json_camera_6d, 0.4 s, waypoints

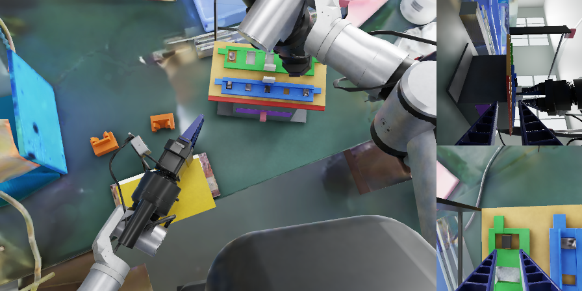R 197 -194 844, 44 7 89, -9 100 -3, 28. L -42 -59 852, 44 -87 21, 0 -24 -97, 27. Camera 919, 0 -24 -97
{"right": {"position": [0.197, -0.194, 0.844], "rotation": [0.892, 0.066, -0.447, -0.089, 0.996, -0.030], "gripper": 0.028}, "left": {"position": [-0.042, -0.059, 0.852], "rotation": [-0.899, -0.425, 0.106, -0.001, -0.240, -0.971], "gripper": 0.027}}

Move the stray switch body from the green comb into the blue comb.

{"right": {"position": [0.204, -0.198, 0.862], "rotation": [0.892, 0.075, -0.446, -0.097, 0.995, -0.028], "gripper": 0.021}, "left": {"position": [-0.042, -0.059, 0.852], "rotation": [-0.899, -0.426, 0.104, 0.001, -0.239, -0.971], "gripper": 0.028}}
